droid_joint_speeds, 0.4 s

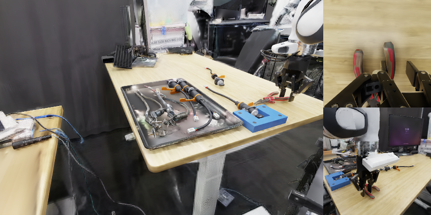R joints -63 15 25 -145 -17 155 -97, 363 -264 25, -3 0 -100, -95 32 3, 35. Camera 206 534 346, 66 -58 -48, -67 -74 -3

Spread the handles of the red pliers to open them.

[0.01, 0.01, -0.01, 0.01, -0.02, 0.02, 0.02, 0.16]
